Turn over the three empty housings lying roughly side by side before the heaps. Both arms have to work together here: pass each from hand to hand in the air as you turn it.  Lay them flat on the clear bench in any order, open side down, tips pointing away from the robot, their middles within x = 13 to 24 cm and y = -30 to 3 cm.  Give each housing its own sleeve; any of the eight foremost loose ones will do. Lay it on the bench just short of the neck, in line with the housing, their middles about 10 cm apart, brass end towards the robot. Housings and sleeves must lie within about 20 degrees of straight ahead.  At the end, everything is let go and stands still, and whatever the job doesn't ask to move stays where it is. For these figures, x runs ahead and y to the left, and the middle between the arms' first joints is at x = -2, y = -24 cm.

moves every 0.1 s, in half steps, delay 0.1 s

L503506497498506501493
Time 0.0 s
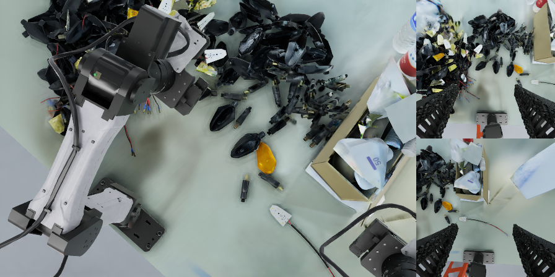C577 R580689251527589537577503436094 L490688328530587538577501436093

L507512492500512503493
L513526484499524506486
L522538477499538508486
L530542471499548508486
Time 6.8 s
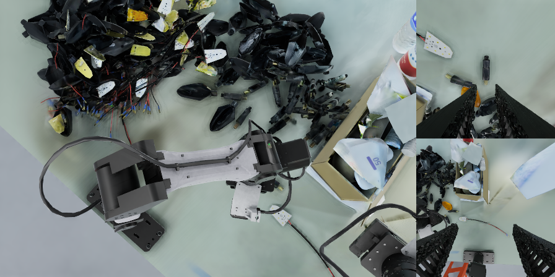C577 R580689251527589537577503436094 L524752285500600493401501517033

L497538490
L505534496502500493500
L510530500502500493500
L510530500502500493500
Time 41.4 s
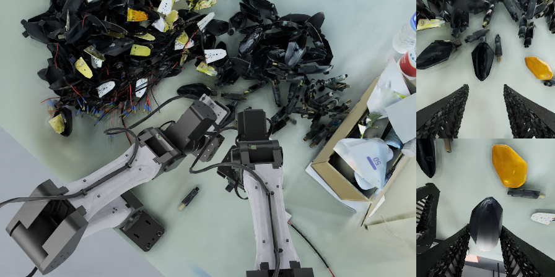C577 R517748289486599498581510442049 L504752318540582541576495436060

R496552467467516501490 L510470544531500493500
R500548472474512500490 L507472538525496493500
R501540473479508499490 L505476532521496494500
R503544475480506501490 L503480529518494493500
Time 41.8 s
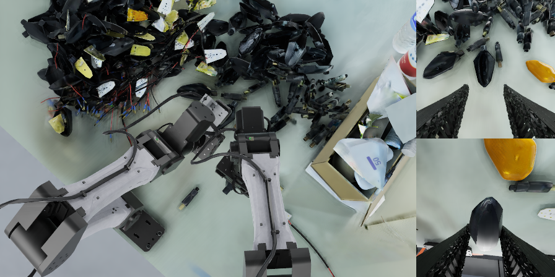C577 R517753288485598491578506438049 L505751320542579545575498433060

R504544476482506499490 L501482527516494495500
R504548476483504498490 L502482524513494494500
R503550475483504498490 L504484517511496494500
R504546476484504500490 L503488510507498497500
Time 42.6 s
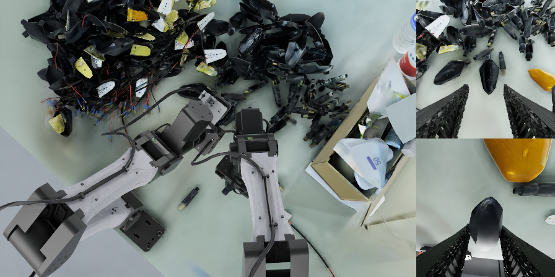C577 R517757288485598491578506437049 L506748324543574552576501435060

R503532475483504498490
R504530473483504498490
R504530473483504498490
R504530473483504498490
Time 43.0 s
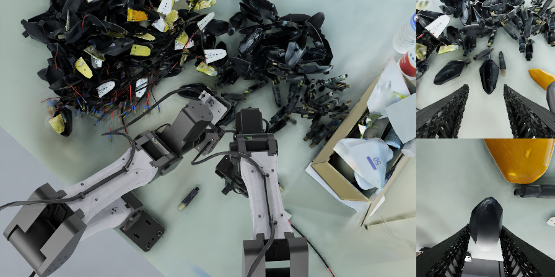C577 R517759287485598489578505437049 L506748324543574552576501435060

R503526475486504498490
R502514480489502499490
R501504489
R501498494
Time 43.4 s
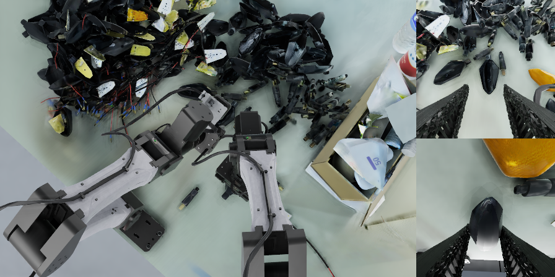C577 R517761285485598485577502436049 L506748324543574552576501435060

R502498496
R502498496
R502496496
R500496497
R502496499
R501496502
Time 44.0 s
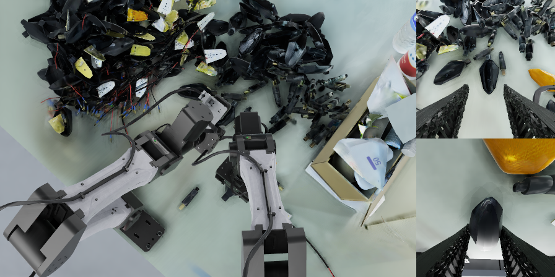C577 R517762284485597483577501436049 L506748324543574552576501435060

R501496504
R501496504
R499496506
R501498504
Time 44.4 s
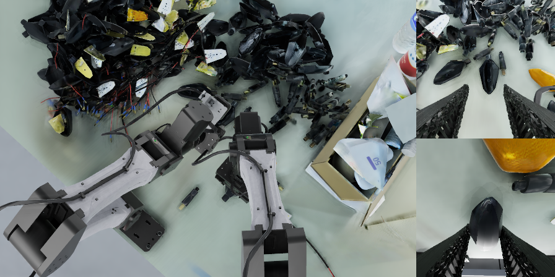C577 R517761284485597483577500436049 L506748324543574552576501435060

R501498504
hold
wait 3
R500500500503500500515 L503508500
R500500500503500500515 L504516499
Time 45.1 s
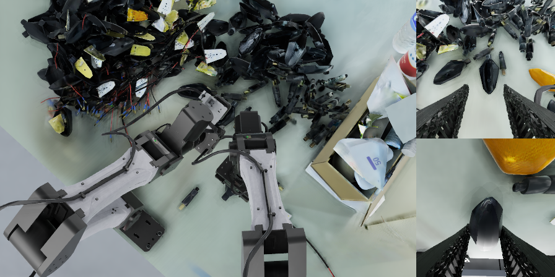C577 R517761285485597483577501436052 L505749324542574552576501435060

R500500500501500502510 L510530500497498500500
L515530503
L522524508502498493500
L517508512507496492500
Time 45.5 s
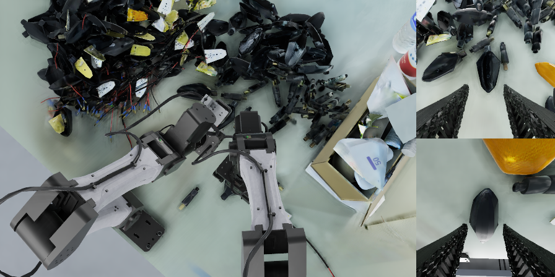C577 R517761285485597483577501436062 L505756322540578548576501435060

L517500515508496491500
L517498515508496491500
L514504514507496492500
L513506513505496493500
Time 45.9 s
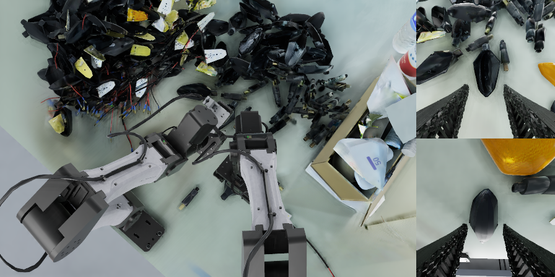C577 R517761285485597483577501436062 L507758323541577549576501435060

L511502514506496495500
L511502514506496495500
L511502514506496495500
L509500511506496495500
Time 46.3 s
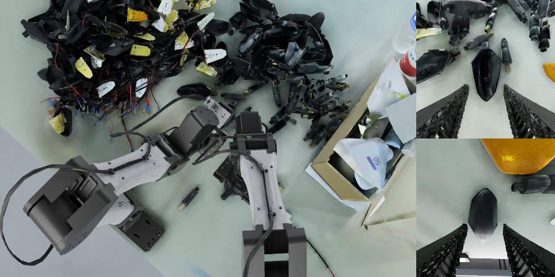C577 R517761284485597483577501436062 L507761323541577549576501435060

L508496509505496493500
L508490509505498493500
L508490509505498496500
L506492508505498496500
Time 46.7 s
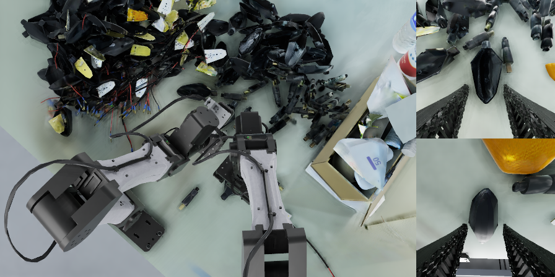C577 R517761284485597483577501436062 L508761323541577549576501435060

L506492508505498496500
L506492508
L504496505
hold
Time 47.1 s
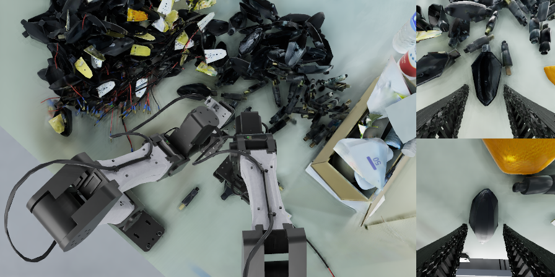C577 R517761285485597483577501436062 L508760324542575551577501436060

hold
hold
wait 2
L499500498498500501493
L500500500498500501493
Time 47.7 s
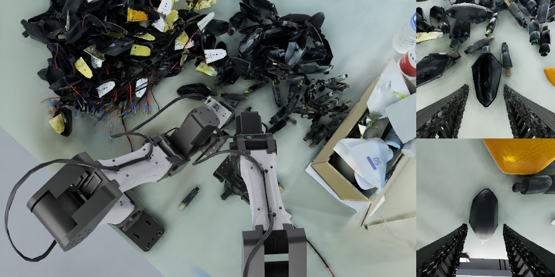C577 R517761285485597484577501436062 L508760325542575551577501436057

L500500500500500500486
L500500500500500500486
L500500500500500500486
L500500500500500500486
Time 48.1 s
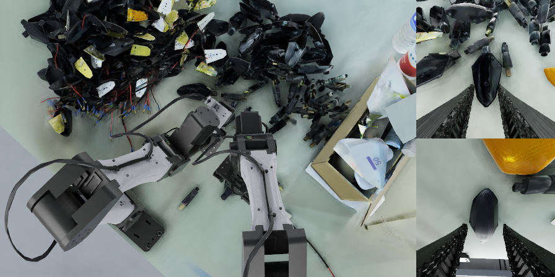C577 R517761285485597484577501436062 L508760325542575551577501436038

L500500500498500501486
L500500500500500500486
L500500500500500500493
L500500500498500501493
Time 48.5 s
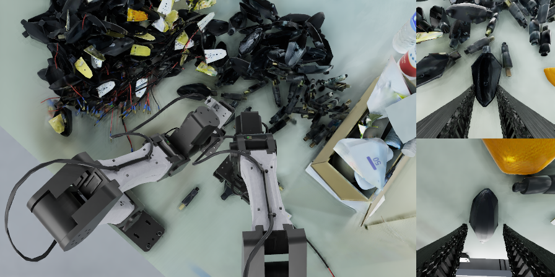C577 R517761285485597484577501436062 L508760325542575551577501436037

R500490500 L500490500500500500493
R500480500 L500480500
R502458499502498499500 L500458497497498500490
R502438499503498497500 L502436496494498499490
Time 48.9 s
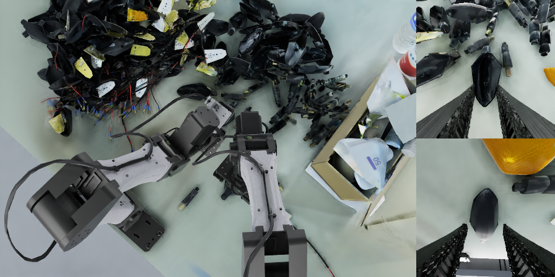C577 R517760285485598485577502436062 L508760324541576551577501436037

R506432498510490497520 L509426492487494497490
R510436500518484493520 L513432487478490498490
R517452496527476491510 L511456473464488500490
R521470494530472489500 L510472461453484502490
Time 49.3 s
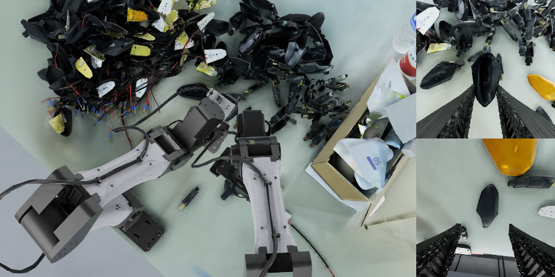C577 R517749286484599495580510440081 L511749325540578548580496440037

R525484496534468485500 L511480453447482501490
R527488511541466485500 L513486449442482501490
R529484523546466484500 L512488444440482499490
R529482530549466484500 L513484443439482498490
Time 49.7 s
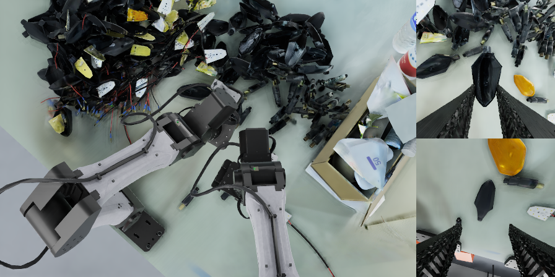C577 R519746280487599510589516457081 L514745320536588532586482452037

R529480533549466484500 L515480442439482498490
R529478533550466483500 L515478442439482498490
R528476534550466483500 L515478442438480499490
R527472537553466483500 L514476440438480499490
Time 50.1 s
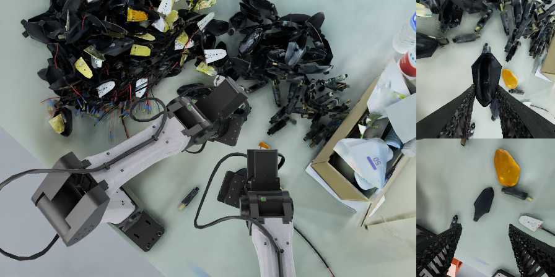C577 R522744280488595529595519476081 L517742315535593513590471467037

R526470538553466483500 L514474440438480499490
R523468538554464484500 L512472439438480499490
R520466538556462486500 L512470439436480497490
R515462537554462487500 L514468440436480497490
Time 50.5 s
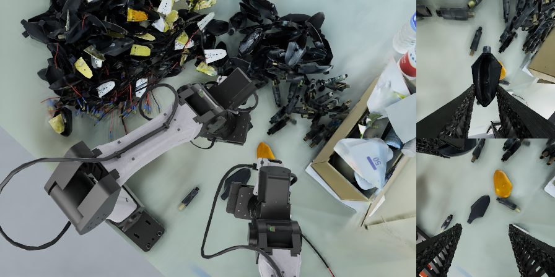C577 R527742280489589545598517491081 L520740310535594495592465482037

R510460538555460489500 L512466442436478497490
R509456539557460488500 L512464444436478497490
R509456537557458488500 L512462444435478499490
R508452535557458488500 L513460446435478499490
